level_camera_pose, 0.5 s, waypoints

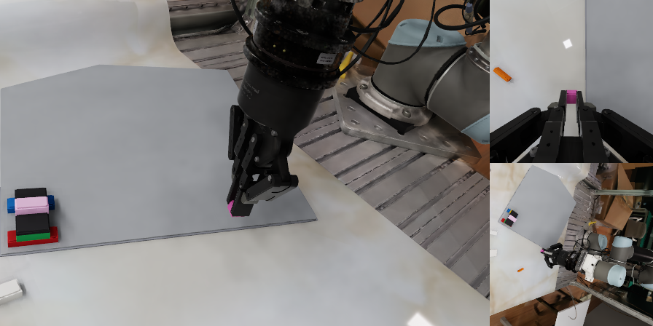R 85 346 374, -3 100 -7, -31 6 95, 14. Camera 427, 16 61 78, 97 -25 0
R521587343497600493469506595014

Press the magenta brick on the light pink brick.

R478588342492599486466510593000
